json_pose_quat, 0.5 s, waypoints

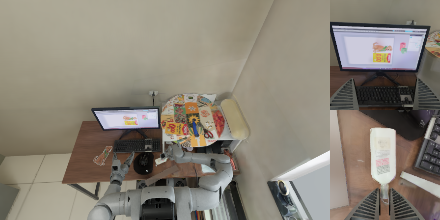R 440 -81 49, 24 8 -97, 91 32 26, 19. L 364 247 328, 93 -3 -37, -2 -100 3, 119. Camera -126 -26 1398, 63 -3 -77, -5 -100 -1
{"right": {"position": [0.440, -0.081, 0.049], "rotation": [0.076, 0.575, 0.808, 0.106], "gripper": 0.019}, "left": {"position": [0.364, 0.247, 0.328], "rotation": [0.018, 0.826, 0.001, 0.563], "gripper": 0.119}}

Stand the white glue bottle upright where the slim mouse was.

{"right": {"position": [0.433, -0.119, 0.094], "rotation": [0.137, 0.526, 0.831, 0.117], "gripper": 0.002}}
